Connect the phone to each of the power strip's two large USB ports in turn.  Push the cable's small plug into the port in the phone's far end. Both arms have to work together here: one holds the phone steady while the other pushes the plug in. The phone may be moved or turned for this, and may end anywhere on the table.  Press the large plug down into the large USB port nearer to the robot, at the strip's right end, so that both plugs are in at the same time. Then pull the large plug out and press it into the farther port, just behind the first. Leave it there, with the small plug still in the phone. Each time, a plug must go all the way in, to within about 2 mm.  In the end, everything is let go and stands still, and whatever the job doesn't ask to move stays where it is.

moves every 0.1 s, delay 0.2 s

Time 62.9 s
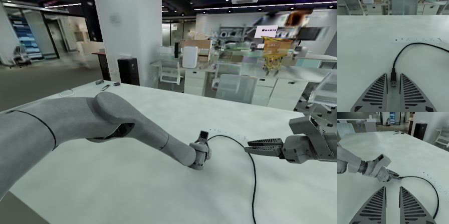C530 R575599354443557559571499570035e616573225 L547647402532562572592500460034e463534320 E500530

L500501500500500500474
L500501500500500500474
L500500500500500500489
L500500500500500500495
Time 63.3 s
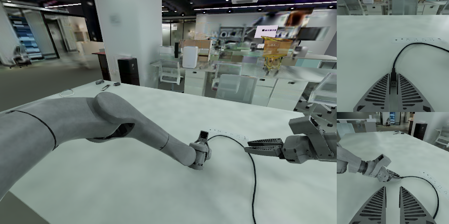C530 R575599354443557559571499570035e616573225 L547647401532562572592500460014e463534320 E500530

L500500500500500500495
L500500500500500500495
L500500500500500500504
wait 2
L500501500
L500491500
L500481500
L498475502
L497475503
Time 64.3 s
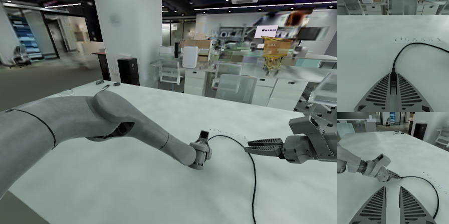C530 R575599354443557559571499570035e616573225 L548644401532562572591500459014e462531321 E500530

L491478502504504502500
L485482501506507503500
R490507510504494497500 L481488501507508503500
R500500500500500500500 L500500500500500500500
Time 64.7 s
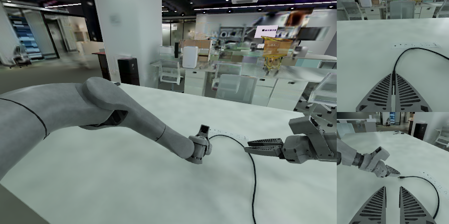C530 R575599354443557559571499570035e616573225 L545637400533560572590503456006e459525322 E500530

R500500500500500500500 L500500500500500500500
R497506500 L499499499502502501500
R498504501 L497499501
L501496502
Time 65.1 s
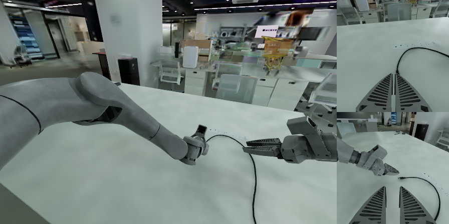C530 R574600355442557558570498571035e617573226 L543636400535559573588506453006e457523322 E500530

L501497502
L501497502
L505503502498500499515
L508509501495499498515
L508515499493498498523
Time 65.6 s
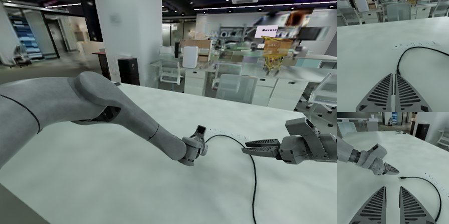C530 R573601355442557558569498572035e617573226 L543636400536559573588506452009e456524322 E500530

L509517497493498498517
L506511498496499499509
L502506498
L500503498
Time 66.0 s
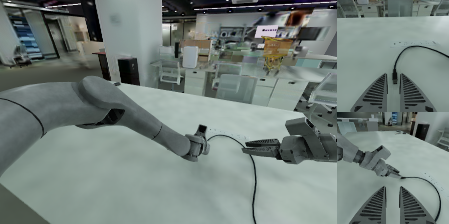C530 R574601355442557558569498572035e617573226 L546640401536563569589500454035e457526322 E500530

L500503498
L500503498
L500502499
hold
hold
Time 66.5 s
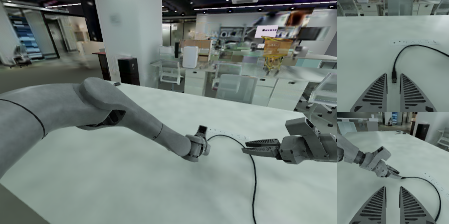C530 R574601355442557558569498572035e617573226 L546641400536563569589500454035e458526322 E500530

hold
L502505502
L504510504500499500500
L504511504
L504511503499499501500
L503508504
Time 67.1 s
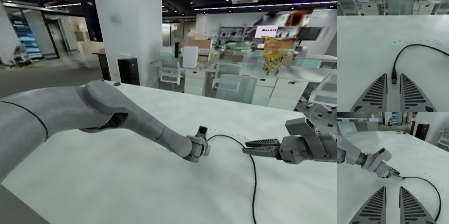C530 R574601355442557558569498572035e617573226 L547643402535563569589499455035e460528321 E500530

L503505503
L502504503
L502504503
L501504503
